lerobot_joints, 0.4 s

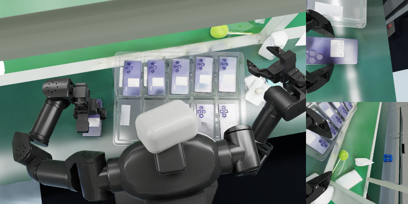R joints 3 -7 -46 -130 32 48 94, 379 -434 222, 75 33 -58, 39 -92 -2, 92. L joints -24 53 -42 -94 -27 -70 -95, 250 278 38, -26 4 -96, 17 99 -1, 78. Camera 11 47 1700, 16 -3 -99, -17 -99 0
{"right_j1.pos": 3.3, "right_j2.pos": -6.8, "right_j3.pos": -45.9, "right_j4.pos": -129.5, "right_j5.pos": 31.8, "right_j6.pos": 47.9, "right_j7.pos": 93.5, "right_grip.pos": 100, "left_j1.pos": -24.5, "left_j2.pos": 53.2, "left_j3.pos": -41.9, "left_j4.pos": -94.4, "left_j5.pos": -27.5, "left_j6.pos": -70.0, "left_j7.pos": -95.0, "left_grip.pos": 85}

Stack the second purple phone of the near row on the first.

{"right_j1.pos": 3.3, "right_j2.pos": -6.8, "right_j3.pos": -45.9, "right_j4.pos": -129.5, "right_j5.pos": 31.8, "right_j6.pos": 47.9, "right_j7.pos": 93.5, "right_grip.pos": 100, "left_j1.pos": -23.7, "left_j2.pos": 51.2, "left_j3.pos": -41.1, "left_j4.pos": -91.4, "left_j5.pos": -31.7, "left_j6.pos": -72.1, "left_j7.pos": -92.6, "left_grip.pos": 70}
